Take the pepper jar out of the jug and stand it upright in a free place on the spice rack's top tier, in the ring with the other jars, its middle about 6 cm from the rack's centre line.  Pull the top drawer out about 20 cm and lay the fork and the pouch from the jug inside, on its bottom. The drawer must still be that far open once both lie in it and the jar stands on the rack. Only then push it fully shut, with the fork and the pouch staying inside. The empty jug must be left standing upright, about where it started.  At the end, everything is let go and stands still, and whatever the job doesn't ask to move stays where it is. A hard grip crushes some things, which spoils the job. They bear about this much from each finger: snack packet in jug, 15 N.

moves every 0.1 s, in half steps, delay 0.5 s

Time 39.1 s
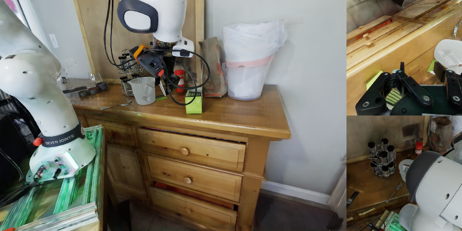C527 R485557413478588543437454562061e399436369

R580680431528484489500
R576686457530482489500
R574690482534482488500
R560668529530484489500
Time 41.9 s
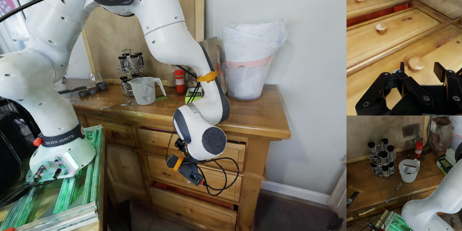C527 R503627401478569569424443532061e469474377

R500496500
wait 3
R496512517
R494528536
R491544556
R487558565
R490556546
R495546524495498497500
R503532505495498497500
R507524496495498495500
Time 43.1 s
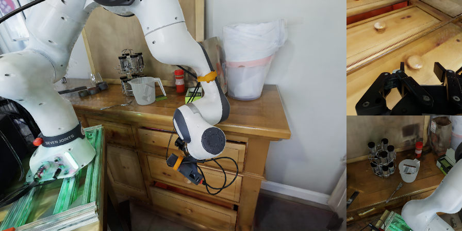C527 R503627404478568570425442532061e469475378

R507518496495498495460
R507518494495498495460
R503516497495500497460
R500514502498500499460
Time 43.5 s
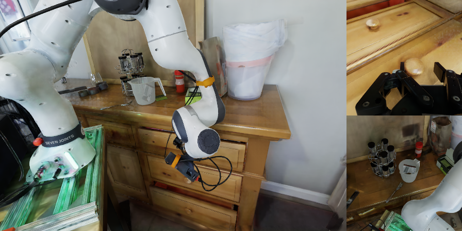C527 R500632411477566571425441531061e471478380

R495512503498500500460
R495512503498500500460
R495512503498500500460
R495512503
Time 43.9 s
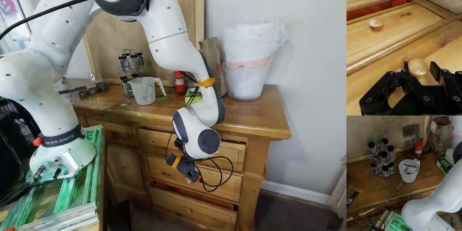C527 R502633410478568570424443532044e471478380

R495512503
R495512503
R495512503
R488512486
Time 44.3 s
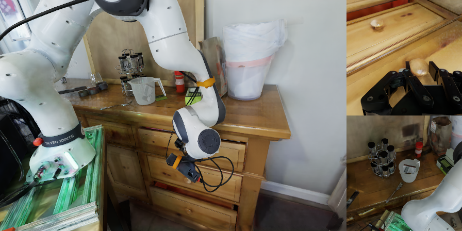C527 R502633410478568570424443532042e471478380

R480512468
R469512442
R457512418
R446510388
R437510367
R432510356
R432510354494496501490
R433510358494496501490
R436510361494496501490
R437510367494496501490
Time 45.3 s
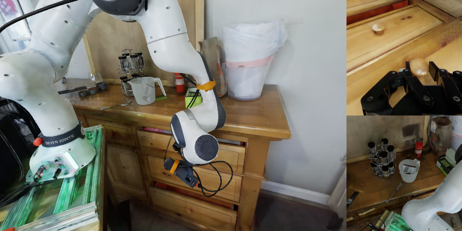C527 R499633404479567571424443532042e471478377

R440510370494496501490
R446510388494496501490
R454510402494496501490
R458510413494496501490
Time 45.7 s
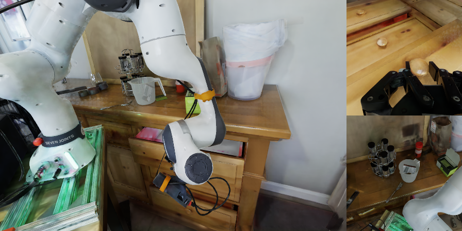C527 R492633386480567572424443532042e471478369

R462510421494496501490
R469510440494496501490
R477510454497496503490
R482512467497496503490
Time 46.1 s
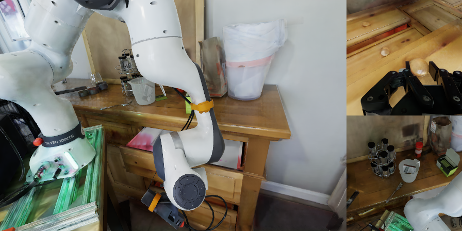C527 R485633371480567572424443532042e470478362

R486512477497496503490
R487512479497496503490
R487512479497496503490
R487512479497496503490
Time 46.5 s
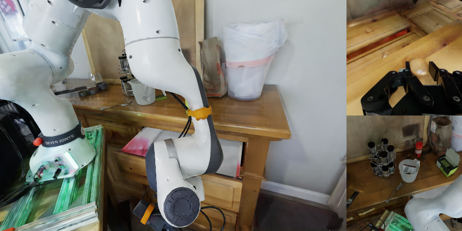C527 R482633363480568571424444532042e470478359

R487512479497496503490
R487512479497496503523
R487512479497496503523
R487512479497496503522
R486508483499496502515
R489502490500496502505
R495496497
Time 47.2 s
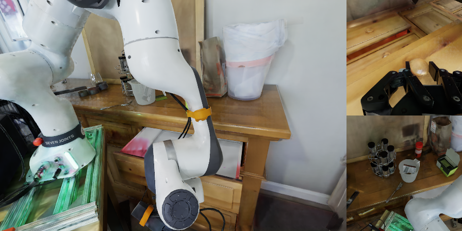C527 R481633363480568571424444533042e470478358

R500492500
R503492503
R501492506
R501492506
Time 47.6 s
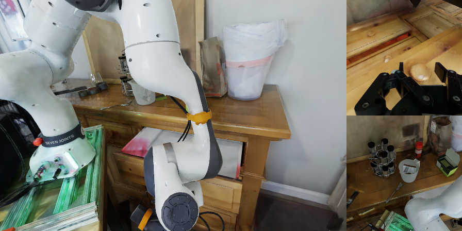C527 R480635360479569570424444533064e470480358

R501492506
R501492506
R503476485
R506462466
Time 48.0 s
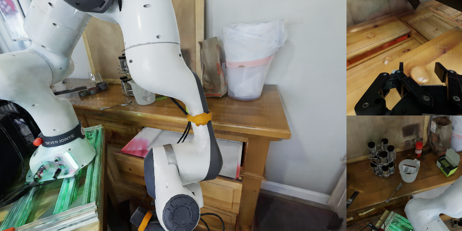C527 R480635359478569569424444532064e470480357

R505436445496500509500
R506414433490502517500
R498374457479502532500
R489340490469502542500
R477322541463500544500
R467314584459502543500
R452324618459504537500
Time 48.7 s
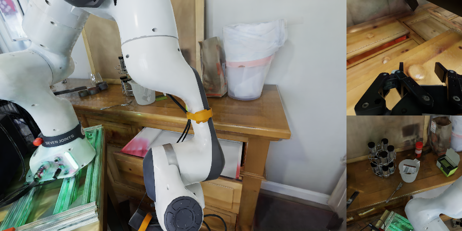C527 R479631354476569569424442530064e468477357

R440334636460506530500
R430348646460510522500
R426358652463512515500
R423370657463514509500
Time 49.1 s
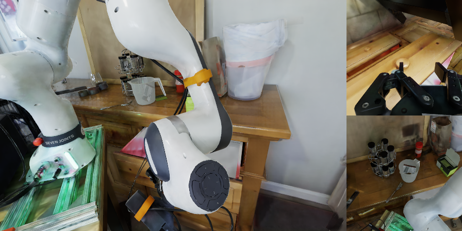C527 R478611349461571559436433538064e460464362

R420380661464514503500
R417394666464514496481
R413402669465514492481
R409416670467516490484
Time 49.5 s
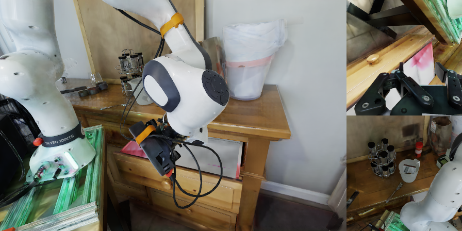C527 R473588366448574543447433552064e438446372

R405428667466516486494
R400444666467518483500
R399456668471522480500
R395472671472526476500
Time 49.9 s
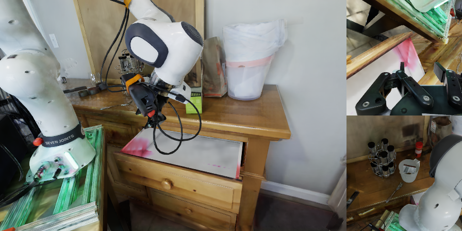C527 R463571389446579530452442566056e411437368

R391486670474528476500
R385506664473532474500
R380524659473536474500
R377556639473540474500
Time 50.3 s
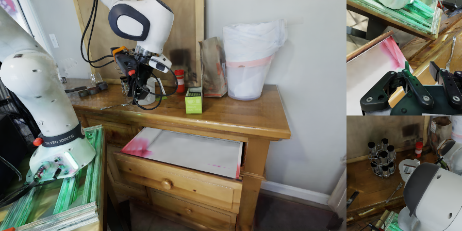C527 R451560413452586516452459577044e391437363

R377580622472544476500
R403602583480538484500
R426614553486530491500
R450612531492520502500
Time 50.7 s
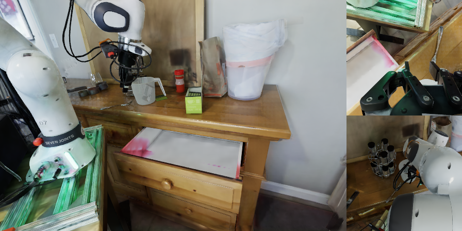C527 R436557438466594506457479588044e381439362

R463608515497514505500
R474578510499510506500
R480548509499510506500
R484524510501508506500
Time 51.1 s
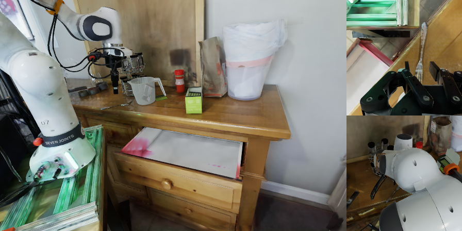C527 R421566453483598497470498595044e382438368

R488510511501508504500
R488504511503506503500
R490502511503506503500
R490502511503506503500
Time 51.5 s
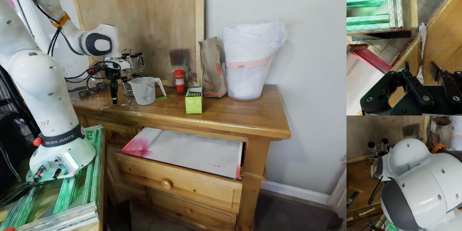C527 R417580455483598495474500597044e390436378

R490502509
R491502506
R495502503
R497500503
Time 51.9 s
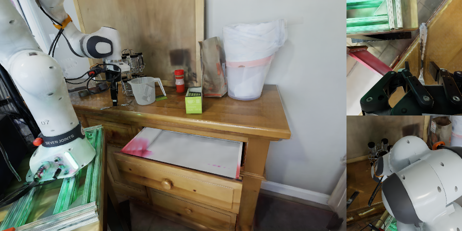C527 R417581455482598495475500597044e392436380

hold
hold
hold
hold
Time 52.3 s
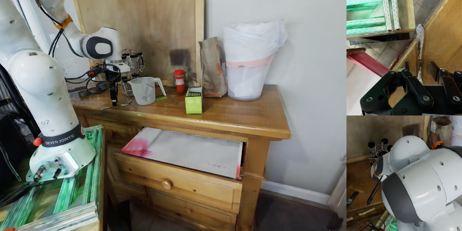C527 R416582456481598496478499597044e392436381

hold
hold
R500510500
R500522500
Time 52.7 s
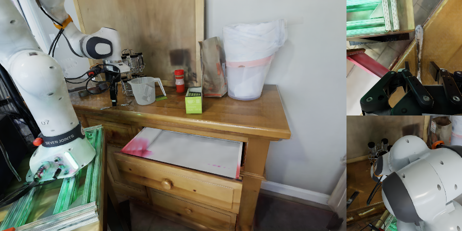C527 R415582456481598497478499597044e393436381

R500522500
R500518498
R501512496498500500460
R501506496498498499460
R503502497500498498460
R504500499500498498470
R503500497500498498480
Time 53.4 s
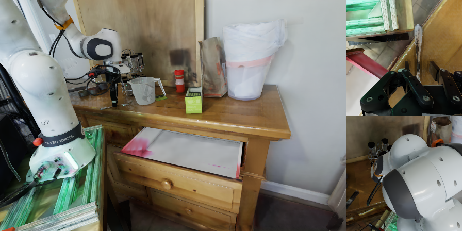C527 R415583457480598497478499597044e394436382

R503502497500498498490
R503502497500498498494
R503502497500498498494
R503502497500498498494
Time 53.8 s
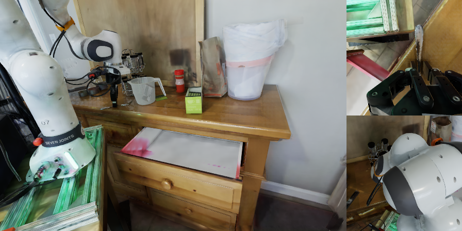C527 R415584456480598497478499598016e395436383

hold
hold
hold
hold
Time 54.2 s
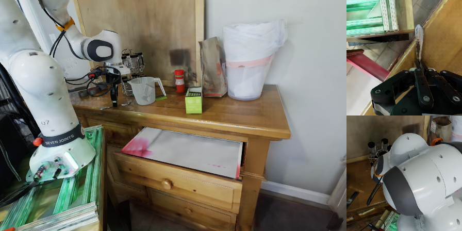C527 R415584456480598497478499597007e395436383

R505482497
R510462498
R516428500
R519398502
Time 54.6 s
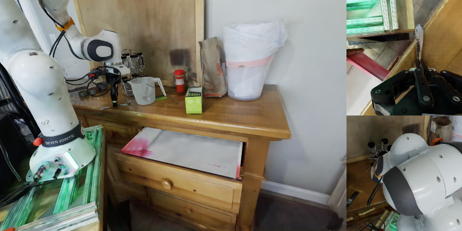C527 R415584457481598497477499597007e395436383

R508376471491516523494
R491368438484528543494
R507378393490540562494
R524390371501546572494
R557422361521546569494
R579450359535546561494
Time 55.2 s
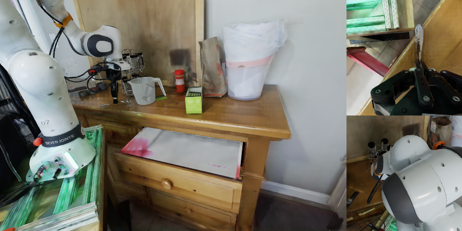C527 R417578456480598496478500597007e391436379

R598486369546544546494
R610508377549542533494
R622530390551542516494
R632546400551542506494
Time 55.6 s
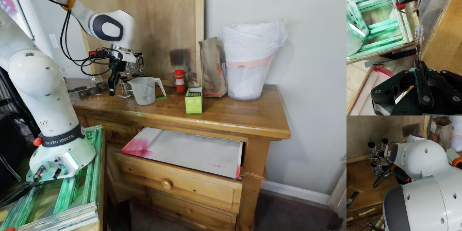C527 R422563440456590494497506600007e386437370

R648564413547544491494
R659578425543546481494
R664594440534550469494
R668606447526554463494
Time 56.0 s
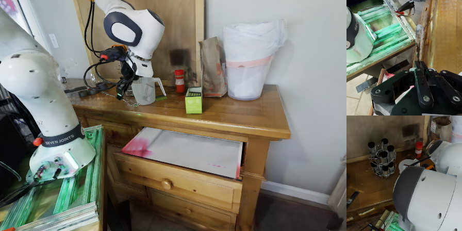C527 R439561419441577523523489597007e391436367

R662622457506560457494
R657632460491564455494
R637636473472568461494
R620634485458570469494
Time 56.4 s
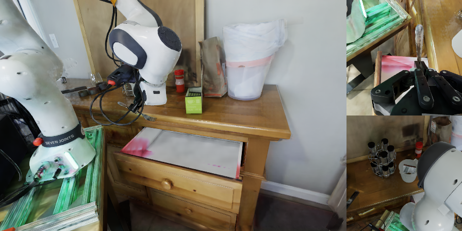C527 R459571404454572552544468584007e406436369

R589630503451566485494
R569628514450562496494
R547632515463542501494
R533638509478522501494
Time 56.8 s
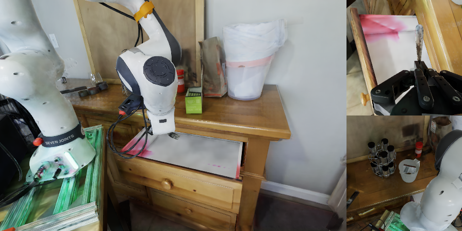C527 R482589396490577563561455565007e424440373

R526638496489510498494
R527636483493504498494
R527632485497502495494
R529626493499500494494
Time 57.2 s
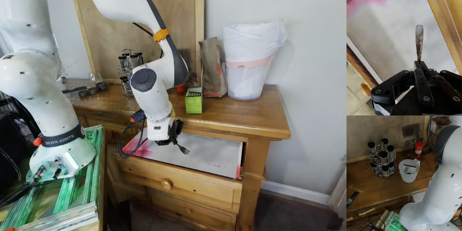C527 R493607396516589542578463550007e439446383

R530614495498500492494
R530606495498500492494
R528572495498498492494
R528542495498498490494
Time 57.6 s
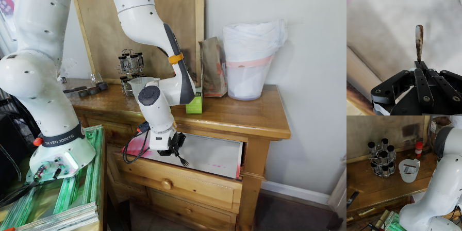C527 R493625397516592535583468547007e454459392

R528518497498498490494
R529502499500500490494
R527496500500500490494
R524494498500500490494
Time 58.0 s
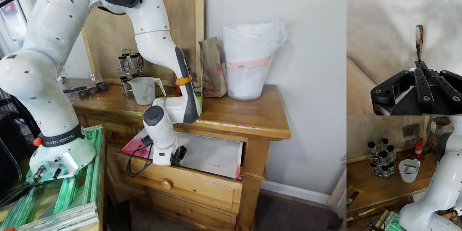C527 R494641397515593535583469546007e464472397

R518496498500500492494
R510498500
hold
hold
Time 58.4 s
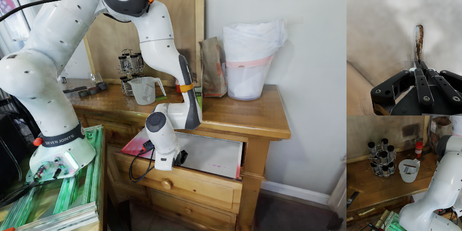C527 R495645396515593534583469547007e467477398

hold
hold
hold
hold
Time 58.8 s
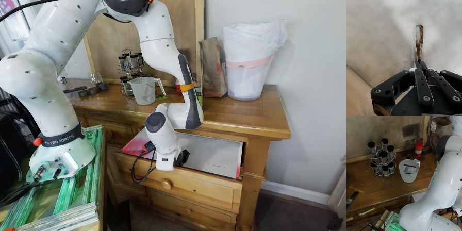C527 R497645396519592534582466547007e467477398

hold
R498500499500500502514
R498500499500500502510
R498500499500500502509
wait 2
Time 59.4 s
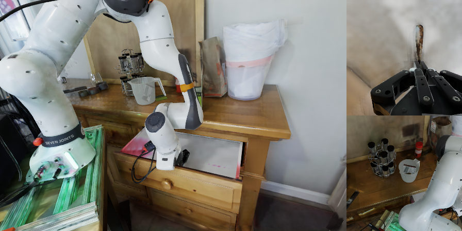C527 R497645396519592535581466547007e466477399

hold
hold
hold
hold
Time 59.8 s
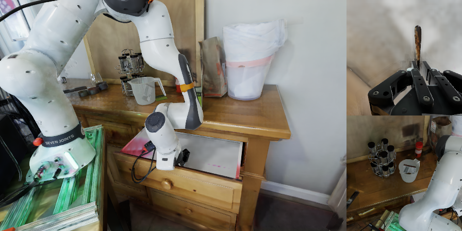C527 R497645396519592535581466547016e466477399

hold
R498470500
R498440500
R498398500
R498362500
R496338501
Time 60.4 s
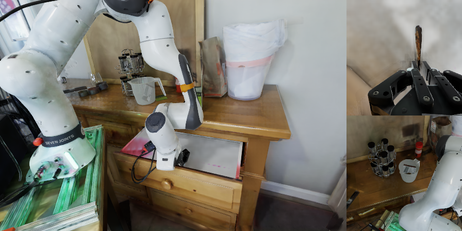C527 R497645396518592535581466547016e466477398

R492328502503502495500
R485310506526492490514
R475296508549484482514
R467280508561480481511
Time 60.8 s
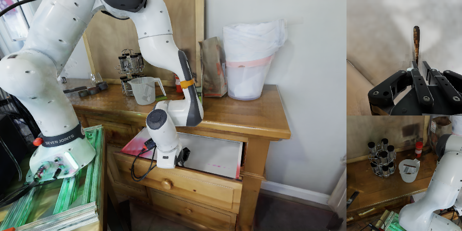C527 R497640396517592534582468548016e464473397

R462268505565480480500
R457264517556480484500
R452264532548478486500
R449268551535476490500
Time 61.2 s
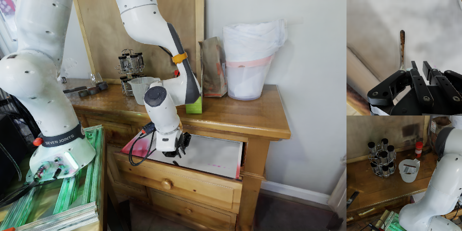C527 R499619396517591538580465549024e451456390

R447274560526476490500
R445280569516478488500
R440286574509480487500
R432296586499482488500
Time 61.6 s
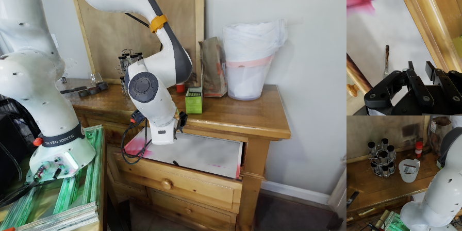C527 R497591394516575564572446545030e429442374

R426306596493482487500
R419328614485486487500
R414348628480490486500
R408388648474498488500
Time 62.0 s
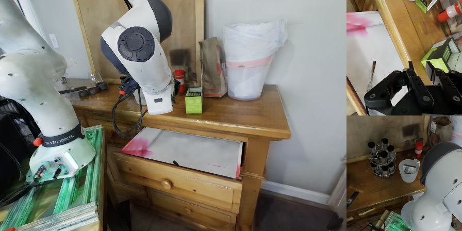C527 R492561400510567574564439547030e399436367

R404420663471502489500
R405470671467510490500
R414508673465518490500
R425552668464528496500e465524541
